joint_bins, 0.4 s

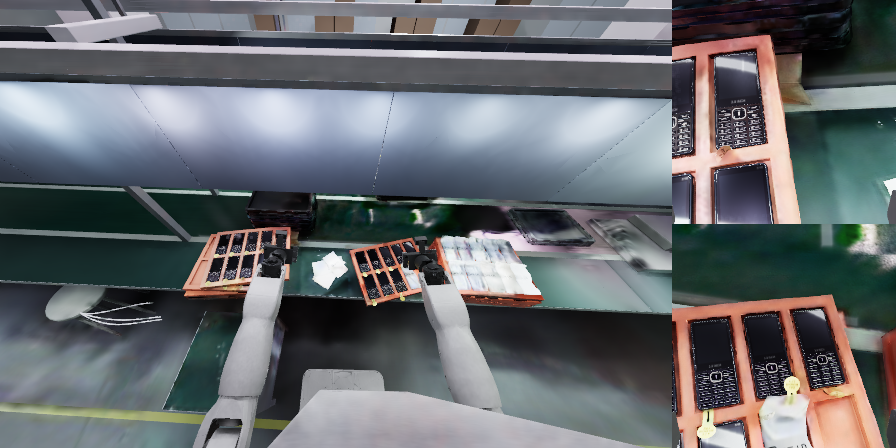R joints 6 -10 1 97 1 -40 -1, 590 -293 271, 78 -10 -62, 2 -98 18, 89. L joints -5 9 0 -97 1 40 -1, 600 295 275, 78 9 -62, -1 -99 -15, 89. Torso joints -30. Base. Camera 162 60 1005, 62 0 -78, 2 -100 1

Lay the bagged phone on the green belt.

128 128 128 128 128 128 128 253 128 128 128 128 128 128 128 255 128 144 128 128
